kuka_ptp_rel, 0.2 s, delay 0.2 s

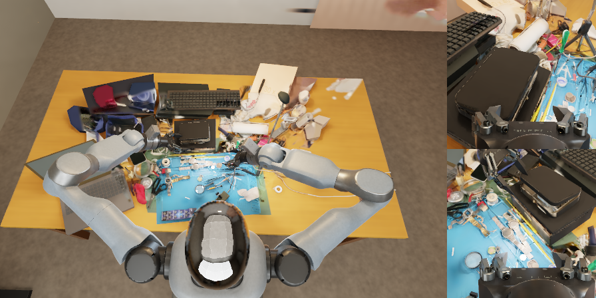R joints -134 -38 92 114 91 -30 0, 474 -24 198, 32 56 -77, 87 -50 0, 70. L joints 126 41 -57 -85 -89 -7 32, 575 187 144, 35 -67 -66, -88 -47 1, 81. Camera -50 -6 1313, 45 0 -89, 3 -100 1

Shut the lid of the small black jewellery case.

R: PTP_REL {A1 2.22, A2 -0.81, A3 -2.82, A4 0.00, A5 1.17, A6 1.76, A7 -0.05}
R: GRIP(70.2)
L: PTP_REL {A1 -0.56, A2 -0.16, A3 0.18, A4 -0.19, A5 0.21, A6 0.33, A7 0.19}
L: GRIP(80.6)
